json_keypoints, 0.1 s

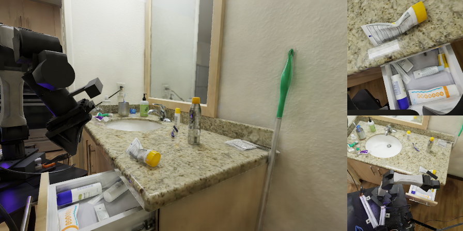R 280 -240 69, 47 24 -85, 10 -97 -21, 58. Camera 438 -722 226, 22 96 -15, 98 -22 4
{"arm": {"points": [223.9, -267.9, 171.2, 276.2, -201.7, 77.3, 284.3, -277.7, 60.8]}}

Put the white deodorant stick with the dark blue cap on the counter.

{"arm": {"points": [214.2, -288.6, 102.6, 250.0, -201.4, 18.7, 275.4, -271.1, -6.4]}}
